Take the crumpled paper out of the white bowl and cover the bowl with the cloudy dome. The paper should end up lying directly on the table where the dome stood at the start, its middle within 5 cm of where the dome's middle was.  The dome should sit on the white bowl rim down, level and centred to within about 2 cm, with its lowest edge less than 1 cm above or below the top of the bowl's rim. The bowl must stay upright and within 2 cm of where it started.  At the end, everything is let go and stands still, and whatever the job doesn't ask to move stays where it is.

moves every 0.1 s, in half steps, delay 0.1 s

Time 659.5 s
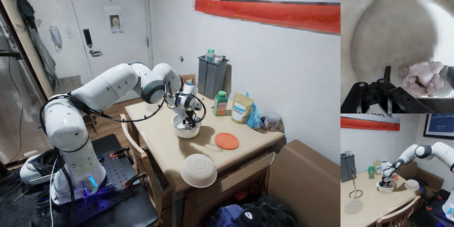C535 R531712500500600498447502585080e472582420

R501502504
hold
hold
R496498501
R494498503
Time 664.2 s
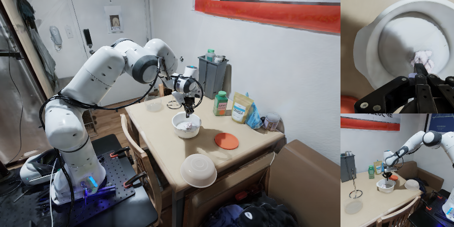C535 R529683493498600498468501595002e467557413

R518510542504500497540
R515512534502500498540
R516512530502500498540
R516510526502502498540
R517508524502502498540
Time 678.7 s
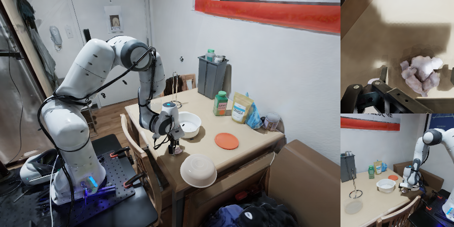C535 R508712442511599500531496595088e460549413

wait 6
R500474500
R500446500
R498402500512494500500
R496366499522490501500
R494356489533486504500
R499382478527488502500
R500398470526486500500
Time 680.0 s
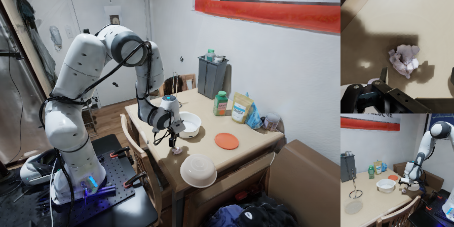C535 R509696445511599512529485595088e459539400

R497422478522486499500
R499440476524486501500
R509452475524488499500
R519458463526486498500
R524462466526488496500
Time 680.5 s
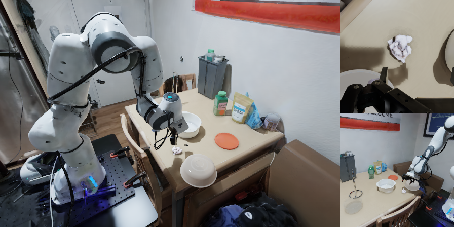C535 R510682439509596527524471593088e458532375

R532474457530486498500
R542484450534486497500
R551492443538484499500
R543496464532488500500
R552494467534488499500
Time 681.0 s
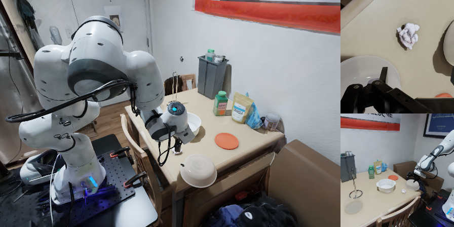C535 R514678426508591541517458589088e458536349

R560490467536486497500
R569486458538486497500
R564484467534490495500
R567484458536490495500
R568484454538488495500
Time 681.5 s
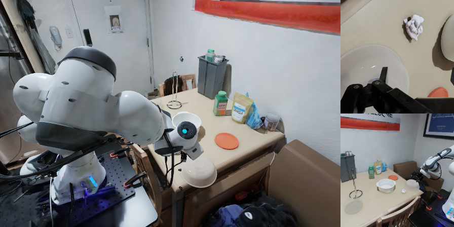C535 R519679415504584555513445583088e454549324

R575482443540488495500
R569482456533492493500
R572482452535492493500
R572482448538490495500
R578480437540490495500
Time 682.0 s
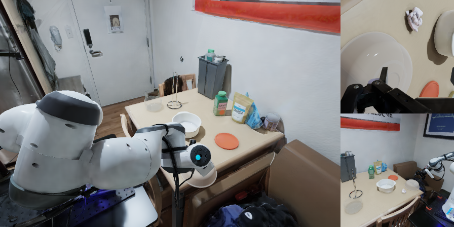C535 R526679404500574567508433574088e446565307

R570482448533494493500
R569486442535494493500
R568490438540492495500
R573492429542490494500
R572510421544492494500
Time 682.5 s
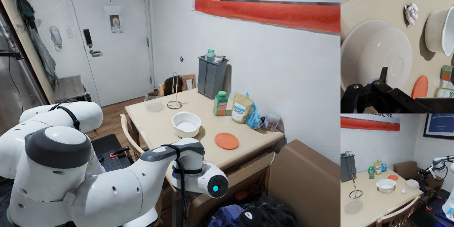C535 R533678393495561579503421561088e442580300

R566526422546492494500
R559538429544492494500
R548548441540494495500e537604517
R542552456534496495500e546582524
R536548467526496496500
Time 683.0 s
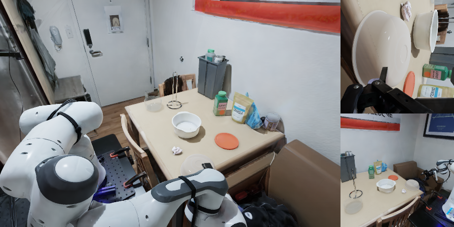C535 R539683381490542590499409542088e443596299

R532540471518496498500
R531530474514496496500
R526524472514498496500e540520527
R522524473512498496500e540512525
R518524471510498497500
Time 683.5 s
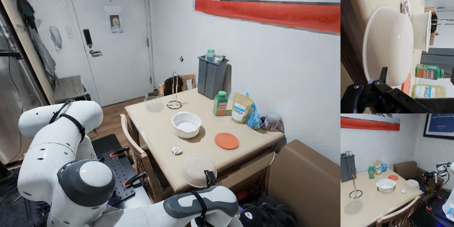C535 R541689379488532594498405532088e449603302

R516522470508496497500
R516520470508498497500
R517516473506500497500e531502522
R515514480506500497500e527500519
R512512482
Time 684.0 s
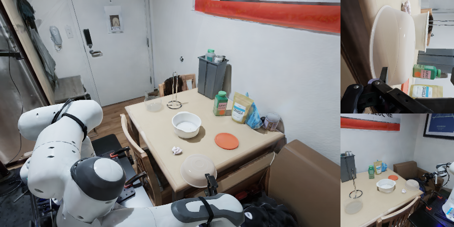C535 R542692377487528595498404528088e453604305

R509506481
R507502479
R505502479
R503502481
R502502488
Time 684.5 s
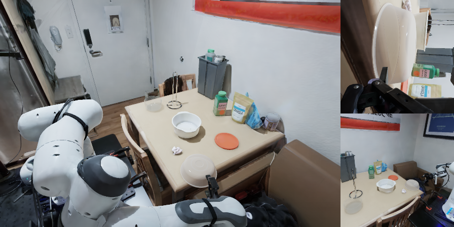C535 R543693376487527595497404527088e455604307

R501502496
hold
hold
hold
hold
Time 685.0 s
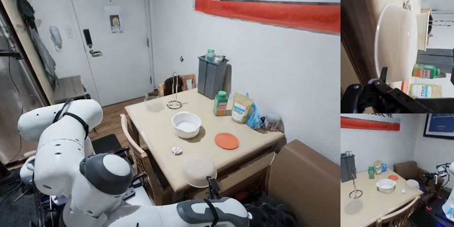C535 R544693375486528595496404527088e456604307

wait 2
R499522504512502502500
R499546510525502503500
R501570522537502505500
R507588535547504506500e551648592
R509582551539506505500e550618586
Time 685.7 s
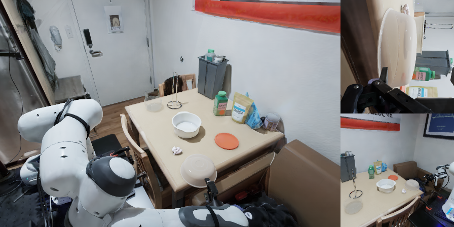C535 R542696375484518597498402518088e458609310

R510570561525506503500
R508544561512502500500
R505518552
R503508538e521490519
R501508524e520482515
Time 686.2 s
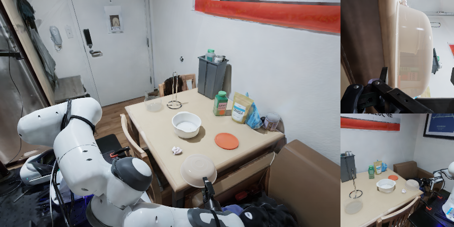C535 R542705386485505599499400504088e464620320

R497512523
R493510521
R491508523
R487510524e515474508
R485512526e517472510
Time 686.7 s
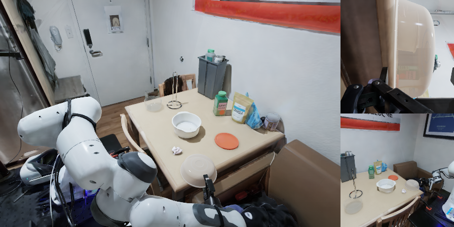C535 R543704389486503599498400503088e468618322

R484512528
R483510525
R484508518
R484510512e504484497
R485512508e501488496
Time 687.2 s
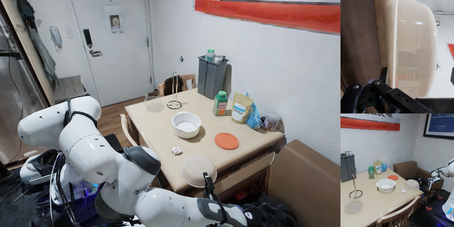C535 R543704392486504599498400503088e470616325

R483514508
R487512510
R493508509
R499502504
hold
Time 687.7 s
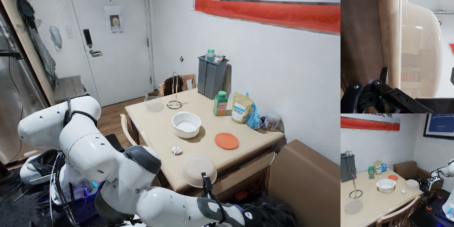C535 R541706393486504599499400504088e471615325

R502498498
R502498498
hold
hold
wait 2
R500500500500502500460
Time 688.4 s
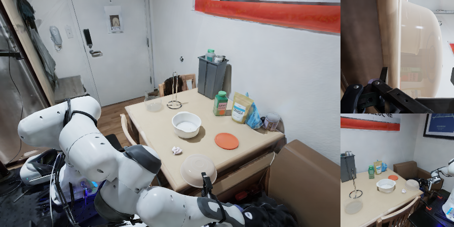C535 R541706393486504599499400504088e471614324

R500500500500502500460
R500500500500500500460
R500498500500500500460
R502498500500500500460
R500498500500500500460
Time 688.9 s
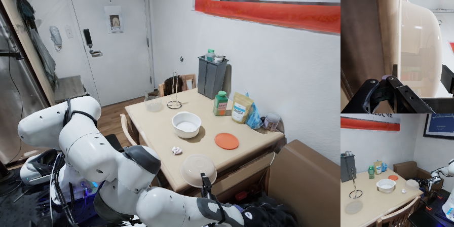C535 R541706393486504599500400504062e470614324

R500498500500500500460
R500498500500500500460
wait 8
R502478500
R502454500
R501430504
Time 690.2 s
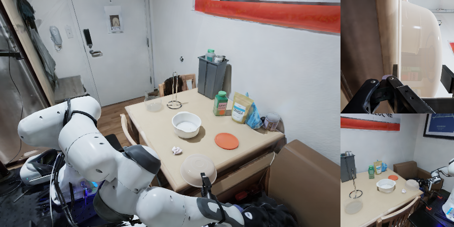C535 R541705393487504599499400504061e470612324

R499410506e503408481
R494390517e502386482
R490376528
R481368539
R478362545
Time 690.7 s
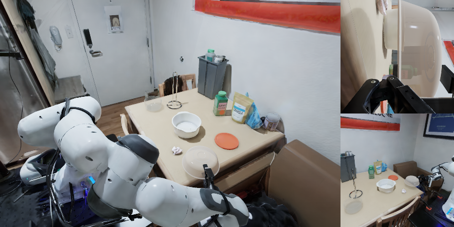C535 R543686396487503599499400503060e470597321

R474370562
R472382578
R472414589
R473442595
R476462590
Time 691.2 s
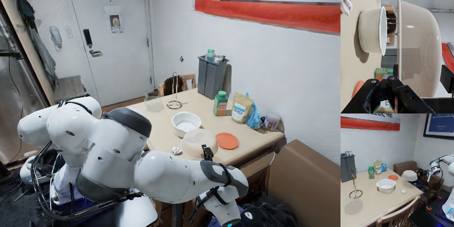C535 R540668408487504599498400504060e468580321

R482478589
R487488593
R490492590e521484537
R493492594e526486541
R495492596497498496490
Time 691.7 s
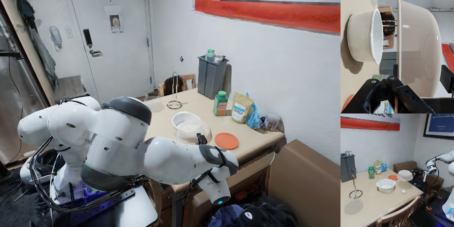C535 R536665426487504599501400504060e470575325

R497490593
R499488593
R499488593
R498490591
R499490593
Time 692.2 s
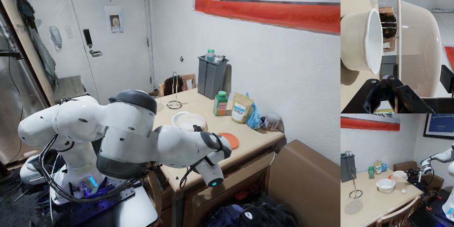C535 R533666443486506599500400506060e475574331

R501492597
R503492594
R503492598
R506494602
R508494600506504499490
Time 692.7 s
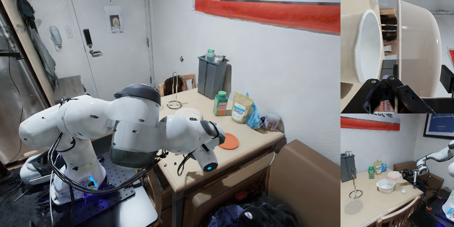C535 R530666460485508598499400508060e479574339

R508494602506504499490
R511494595506504499490
R514492587506504499490
R520492574508504499490
R527492553508504499490
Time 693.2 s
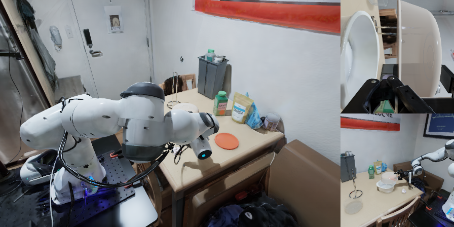C535 R526666475484510598500400510060e482577345

R531492546508504499490
R532492542508504499490
R530490542508506499490
R528492543508506499490
R526492541508504499490
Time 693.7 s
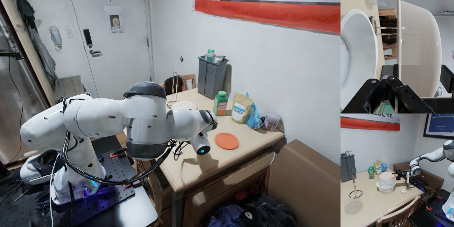C535 R525666481484510598499401510060e483578349

R528492539508504499490
R530492538508504499490
R530490538508504499490
R529490532508504501490
R530490526508504501490
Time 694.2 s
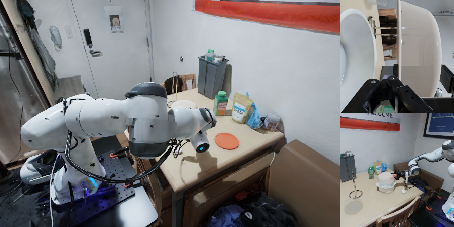C535 R525666485484510598499401510060e484579351

R529492522508506501490
R531492520508506501490
R529490518508506499490e508518513
R529490518508504499490e506518513
R525492517508502499490
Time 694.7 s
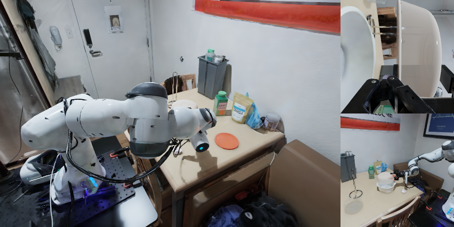C535 R526666486485509598499400509060e485580351

R516494514506500499490
R507494507
R502496502
R500496498
R497496496
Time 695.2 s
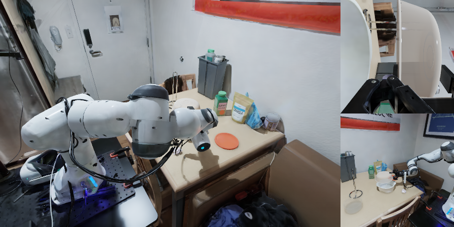C535 R529665488487507599499400507060e485582353

R495498495
R495500495
R495500495
R495500495
R495500495
R495500495
R495500495
R495512495494500499490
R493524495488500498490
R494522497488500498490
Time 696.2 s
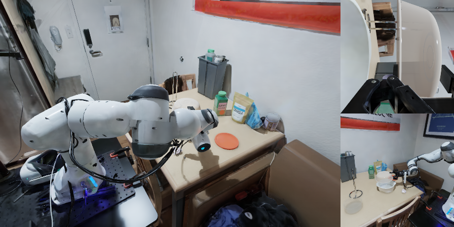C535 R529666488487506599499400506060e485583353

R494528497484500498490
R496528499481500497490
R494530501481498497490
R494524503484498498490
R494524503484498498490
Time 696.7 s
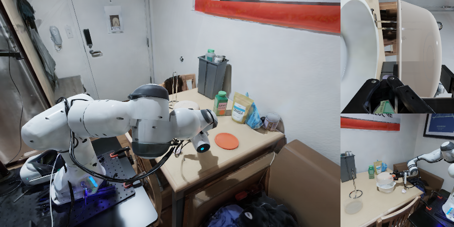C535 R529669487487510599499401510060e485582353

R496526503482498498490
R496528501482498498490
R496528501482498498490
R498522500484500498490
R498516502486500500490
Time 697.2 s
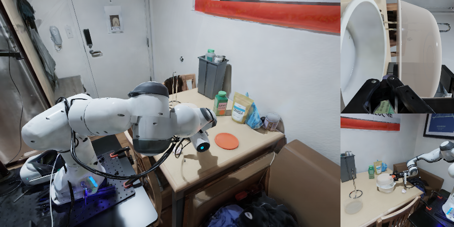C535 R528672487487515598497401515060e486581355

R498512502488500500490
R496510503490500501490
R496508501490500501490
R496508501490500501490
R496506503492498501490
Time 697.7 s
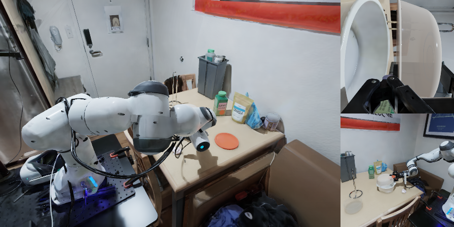C535 R528674487487518598497402518060e486580356

R498502502494498503490
hold
hold
hold
hold
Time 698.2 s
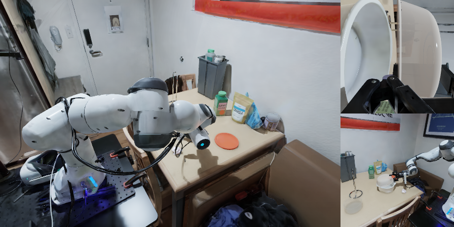C535 R528674487486521597497402521060e486579357

hold
hold
R500500502502500500529
R500498502502500500529
R500498502502500500529
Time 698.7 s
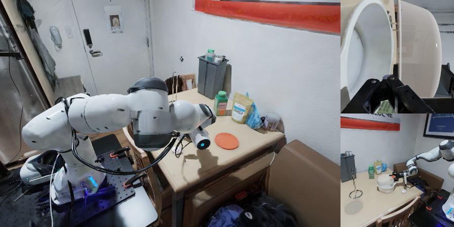C535 R528674487486521597497402521064e486578357

R500498502502500500521
R500498502502500500511
hold
hold
hold
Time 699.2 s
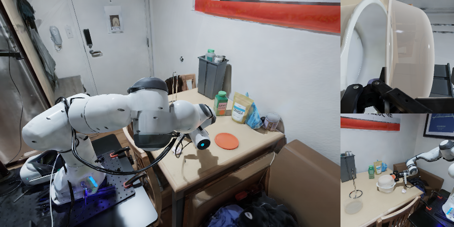C535 R528674487486521597497402521089e486578358

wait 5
R501510504486502498500
R501520506469502494500
R501528508453502492500
R495530509442500492500
R495522495447498493500
R497518478453498492500
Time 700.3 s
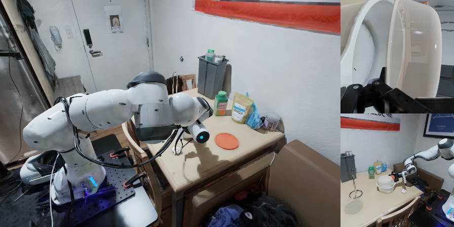C535 R528678490488536592496407536089e485575363

R502518459461498493500
R507520449467500494500
R506520445473502496500
R506520445477502497500
R505514447481502497500
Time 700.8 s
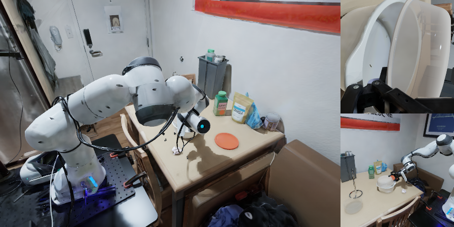C535 R529681487488551585493414551089e483566370

R505510449486502498500
R504498443488502498500
R505490435490500497500
R506472425492500497500
R505458417492500499500
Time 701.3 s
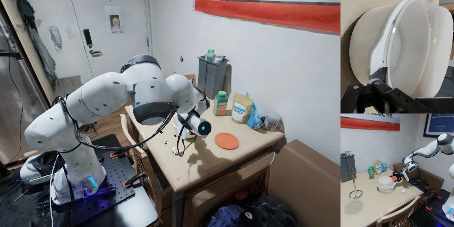C535 R530683480489555583493416554089e482563368

R505438402492500499500
R503422391492498499500
R501418391492498501500
R498420395492500501500
R492444424490500501500
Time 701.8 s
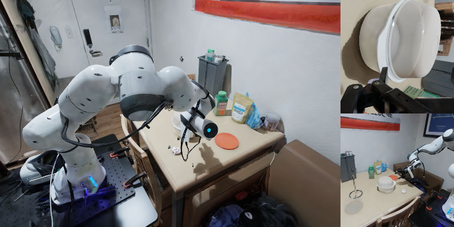C535 R534672465489554583492416554089e477554361

R485468452490500501500
R482486474490498501500
R484496486492498501500
R490498487494500501500
R494498487494500499500
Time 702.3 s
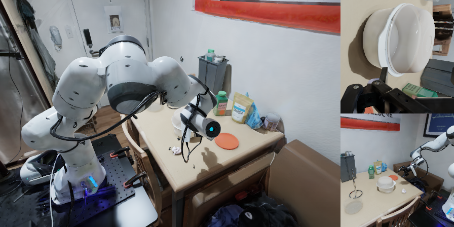C535 R533667459488555583492417555089e472547359

R496496488494500499500
R499496490
R499496496
hold
hold
